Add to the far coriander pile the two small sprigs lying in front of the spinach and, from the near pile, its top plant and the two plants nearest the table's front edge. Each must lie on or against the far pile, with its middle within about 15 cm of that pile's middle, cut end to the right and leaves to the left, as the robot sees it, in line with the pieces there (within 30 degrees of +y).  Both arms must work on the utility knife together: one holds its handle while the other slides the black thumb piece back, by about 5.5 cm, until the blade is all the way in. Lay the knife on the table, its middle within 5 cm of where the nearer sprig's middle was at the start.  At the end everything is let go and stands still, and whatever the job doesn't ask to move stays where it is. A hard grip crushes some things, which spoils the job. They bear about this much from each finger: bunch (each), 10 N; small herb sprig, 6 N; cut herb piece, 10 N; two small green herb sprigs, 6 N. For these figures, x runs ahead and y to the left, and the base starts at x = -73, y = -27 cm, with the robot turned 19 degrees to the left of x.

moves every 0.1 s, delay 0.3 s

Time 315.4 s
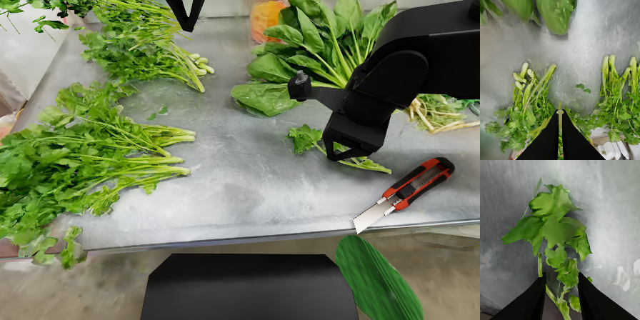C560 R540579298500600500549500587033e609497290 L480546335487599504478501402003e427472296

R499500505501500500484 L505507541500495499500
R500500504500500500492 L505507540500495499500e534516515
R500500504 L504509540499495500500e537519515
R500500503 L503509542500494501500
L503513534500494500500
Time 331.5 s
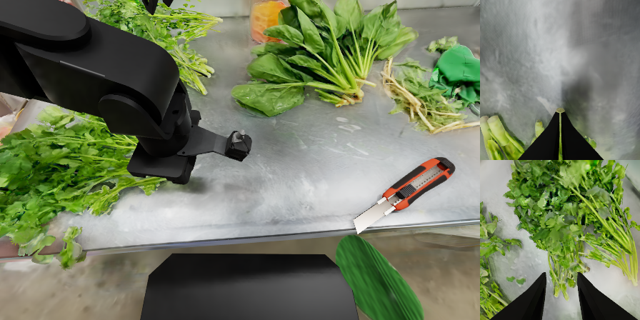C560 R464548354471593523563501578033e549498310 L476580289500600500486500401001e405498297

R497497498 L500501503
R498497499 L500501503
R499499499 L500501503
L500501503
L500501503
L500501503
L500500502500500500508
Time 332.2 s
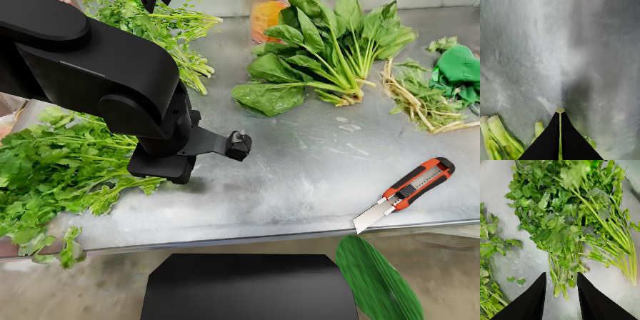C560 R464547354471593524563500578033e549497310 L476580289500600500486500401001e405498297

L500500502500499500508
L500500501500499500506
hold
L499500499500501500496
hold
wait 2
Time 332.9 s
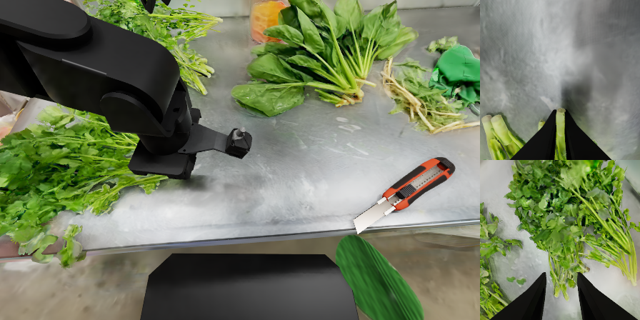C560 R463547354471593524563500578033e549497310 L476580290500600500487500401008e405498297

hold
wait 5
R511500494501498502527 L500499499
R522500488502496504527 L500498499
R535501483503494505516 L500498500
R541502485503494506500 L500497500
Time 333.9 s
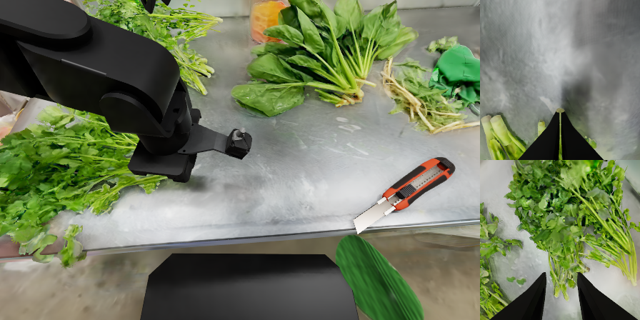C560 R463547353470592524562500578039e551497310 L476580289500600500486500401001e405498297

R538503480503493507500 L500496500
R523506484501495504500 L500496500
R524508484501495503500e535519497 L500495500
R527504483503494506500e541521494 L501495500
R537506478502493507500 L501494500
